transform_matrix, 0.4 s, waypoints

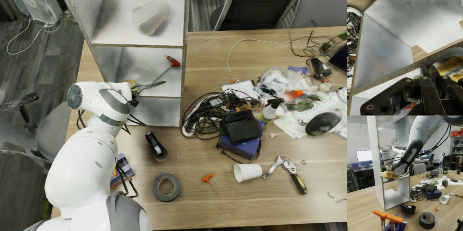R 751 98 332, 52 -34 -78, 64 76 10, 8. Camera 225 -68 1155, 46 1 -89, 1 -100 0
matrix: -0.559 0.644 0.522 0.751 0.556 0.758 -0.340 0.098 -0.615 0.100 -0.782 0.332; gripper: 0.008

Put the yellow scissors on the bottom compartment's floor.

matrix: -0.589 0.616 0.523 0.670 0.531 0.783 -0.324 0.084 -0.609 0.087 -0.788 0.358; gripper: 0.000
